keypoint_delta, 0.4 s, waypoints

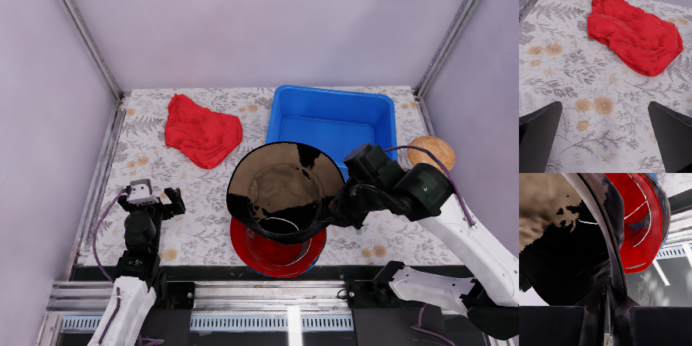R 132 697 304, -40 87 29, 70 49 -51, 1. L -293 848 444, -7 14 99, 98 -15 9, 92. Camera 976, -1 86 51, 100 2 0

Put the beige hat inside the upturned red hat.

R500495480494499489489496496 L500500500
